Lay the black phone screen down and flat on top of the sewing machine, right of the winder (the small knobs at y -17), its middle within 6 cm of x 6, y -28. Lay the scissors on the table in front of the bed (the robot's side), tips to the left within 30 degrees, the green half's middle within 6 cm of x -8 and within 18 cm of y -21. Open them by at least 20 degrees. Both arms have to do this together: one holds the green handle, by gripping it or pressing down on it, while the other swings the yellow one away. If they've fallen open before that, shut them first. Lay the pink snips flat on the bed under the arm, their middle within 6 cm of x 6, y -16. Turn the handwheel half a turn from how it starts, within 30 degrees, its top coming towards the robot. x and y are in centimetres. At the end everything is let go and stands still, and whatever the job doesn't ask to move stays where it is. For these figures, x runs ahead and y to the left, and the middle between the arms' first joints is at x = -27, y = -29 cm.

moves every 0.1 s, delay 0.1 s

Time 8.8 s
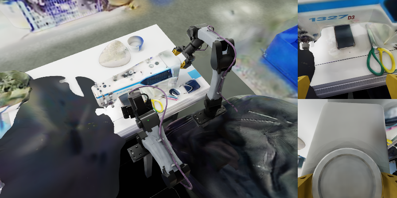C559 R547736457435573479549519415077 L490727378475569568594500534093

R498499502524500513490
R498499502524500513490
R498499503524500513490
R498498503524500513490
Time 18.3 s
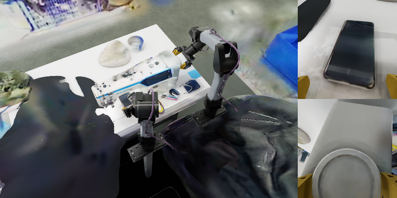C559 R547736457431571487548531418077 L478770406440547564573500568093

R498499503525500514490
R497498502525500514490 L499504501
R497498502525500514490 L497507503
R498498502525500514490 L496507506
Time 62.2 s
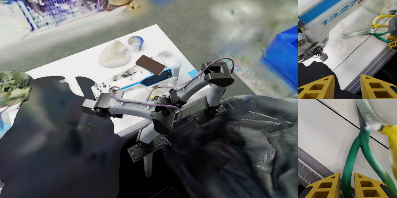C559 R513773392450584520534497594013 L469729376514580559598500478029

R493483488499472509490
R493484488499472510490
R494484487499472510490
R495484486500471510490
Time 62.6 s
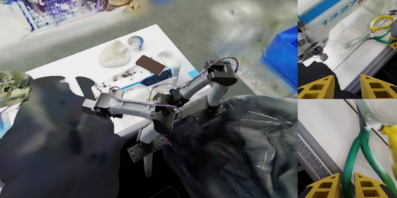C559 R514773390447585507512499599013 L469729376514580559598500478029

R495484486500471510490
R496485486499471510490
R497488487499471510490
R498490486499471510490
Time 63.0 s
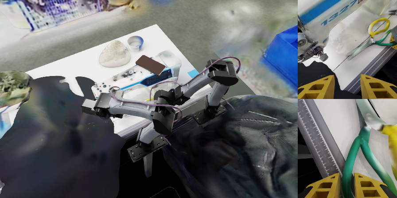C559 R515774388448585493489502599013 L469729376514580559598500478029

R498493487500474510490
R497495488500478510490
R495494490500484510490
R493496493500489509490
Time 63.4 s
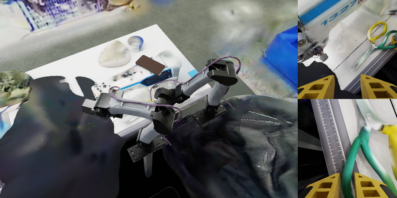C559 R516774386449584482471502596013 L469729376514580559598500478029

R492499494499493509490
R493500496499495508490
R494502496499495508490
R497503495499496506490
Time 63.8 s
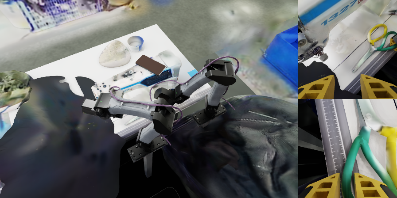C559 R515775386447583481468501595013 L469729376514580559598500478029

R498502495498496506490
R500501495498497504490
R502501495498497504490
R502501495498497503490
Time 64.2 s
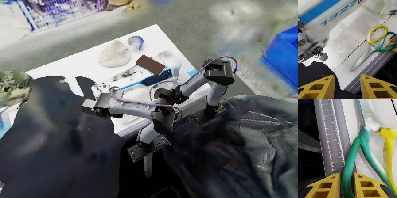C559 R514775386445582481467500594013 L469729376514580559598500478029

R502501495498497503490
R502501495498497503490
R502500495498497502490
R502500495498497502490
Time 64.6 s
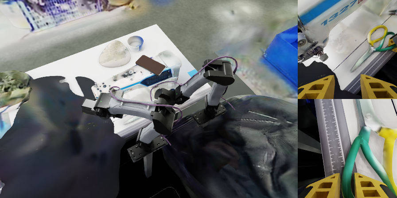C559 R514776386444581481466499594013 L469729376514580559598500478029

R502500495498498501490
R502500496
R502500497
R502500498
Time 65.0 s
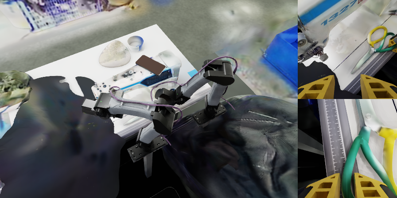C559 R514776385443580479465499593013 L469729376514580559598500478029

R502500499
hold
hold
L508509509503501500500
L516518517506502501500
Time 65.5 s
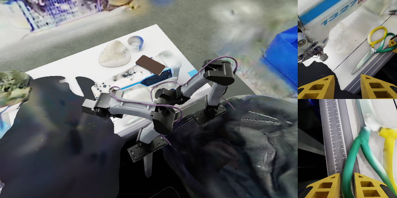C559 R514775385443579478464500593013 L470730376513580559598500478029

L520524524509502501500
L518523529512503502500
L513522531513503502500
L510521531513503502500
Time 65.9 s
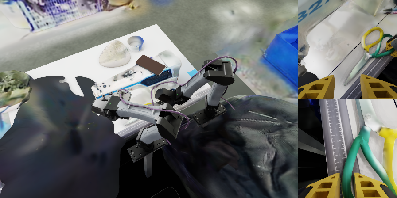C559 R514775385443579478464500593013 L479740381518577562596501472029

L511521531512504502500
L512521531512505501500
L510518529511505501500
L511519529511506500500
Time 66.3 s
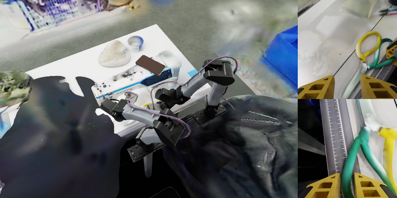C559 R514775385443579478464500593013 L486751388523573564594501465029

L513519529511507499500
L512517526510506498500
L512516526509505497500
L511513526509505498500
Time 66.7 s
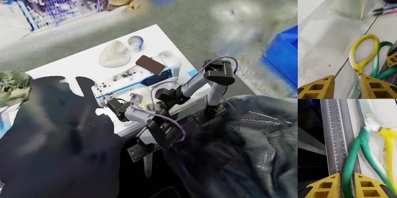C559 R514775384444580478464500593013 L492759393530570565591501458029

L512512524508505497500
L507506520507503498500
L505503519507503498500
L505502519506503498500
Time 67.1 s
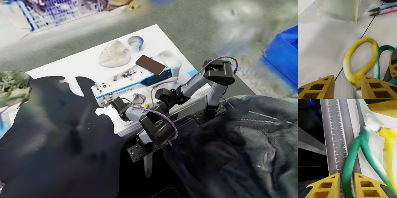C559 R514775384444580478464500593013 L495764397534568565588501453029

L507504517505503497500
L506503514505502497500
L505502513505502497500
L505501513505502497500
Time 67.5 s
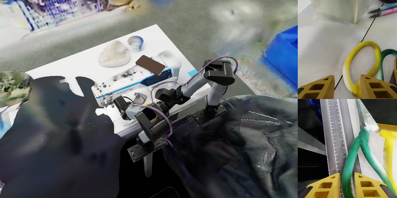C559 R514775384444580478464500593013 L497767399537567565587500451029

L507501512504503497500
L507502512504503497500
L506500510504502497500
L504499508504501498500
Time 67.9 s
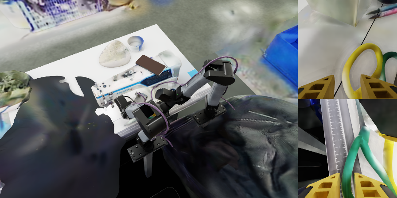C559 R514775384444580478464500593013 L499768401539566564586499449029

L503497507504501498500
L503496506504501498500
L503496506503501498500
L503496506503501498500
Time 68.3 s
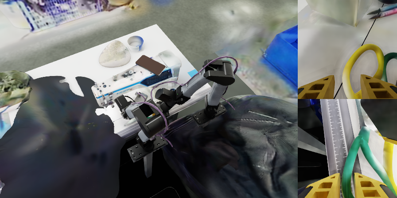C559 R514775384444580478464501593013 L499768402539565565586500449029

L503497505503501498500
L501498503
hold
hold
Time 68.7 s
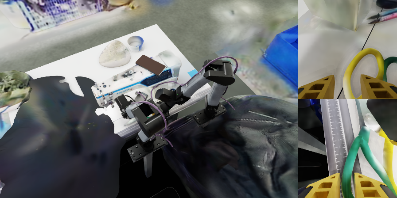C559 R514775384444580478464501593013 L499767403541563566585500448029

hold
hold
hold
L500505499
L501508500499501500500
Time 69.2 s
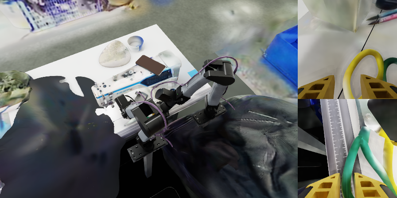C559 R514775384444580478464501593013 L499767403541563566585499448029

L501511501
L501510504
L501508505
L501507506
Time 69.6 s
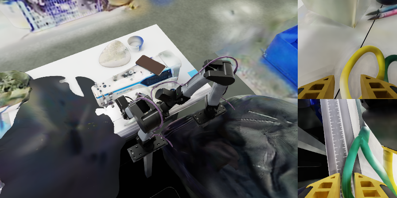C559 R514775384444580478464501593013 L500771403543563565585497447029

L499505506
L499505506
L498504505
L498503504
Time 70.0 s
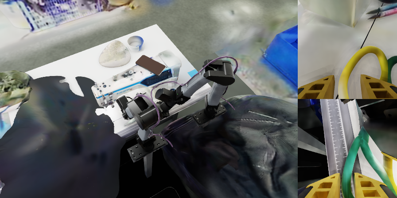C559 R514775384444580478464501593013 L501773404543563565585497447029

L498502503500499502490
L498502502500499502490
L498502501500500502494
L498502500
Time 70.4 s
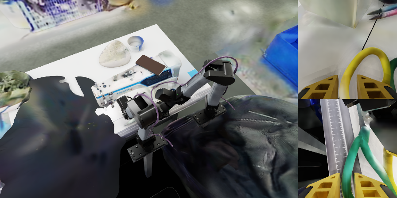C559 R514775384444580478464501593013 L501773404543562566585498447018

L498502500
L498502500
L494501501499494502500
L491501502499488501500
L486500502500481501500
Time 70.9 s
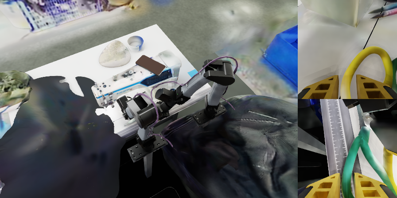C559 R514775384444580478464501593013 L500774404540563567587498450018

L481498503500476501500
L477498503500473502500
L474498504500471502500
L471497504500470503500
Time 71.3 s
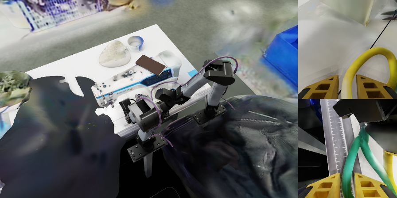C559 R514775384444580478464501593013 L499774403528562573594495467018

L469497504500471505500
L467496504500473506500
L467496504500474507500
L467497502500475507500
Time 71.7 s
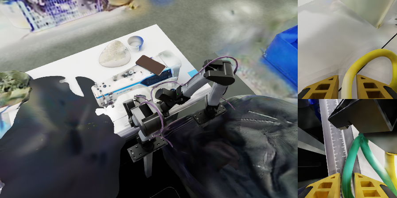C559 R515776385444580479465500594013 L496774404515563576599494485018

L471497501501478506500
L477498499501481504500
L482498498500484503500
L485498498500488503500
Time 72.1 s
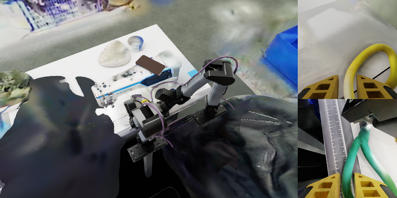C559 R515776385444580479465501594013 L490774404500563577600497503018

L488498498500491503500
L491498498500493503500
L492498498500495503500
L493498499500496503500
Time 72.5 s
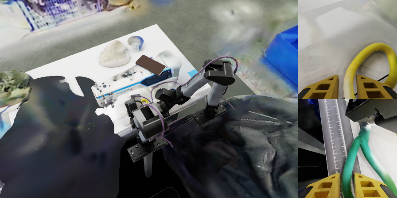C559 R515776385444580479465501594013 L489774403495564577600498508018

L494499499500497502500
L495499499500497502500
L497499499
L498499499
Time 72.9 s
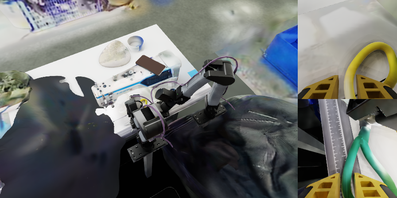C559 R515776385444580479465501594013 L487774403492564577599500510018

hold
hold
hold
hold
L501500501500501500518
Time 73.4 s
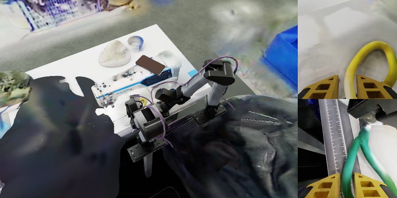C559 R515776385444580479465500594013 L487774403491564577599500511022

R500500500499501500490 L500499501500500500518
L499496502502500501509
L498492504503500501500
R500500500499501500524 L498488505505500502500
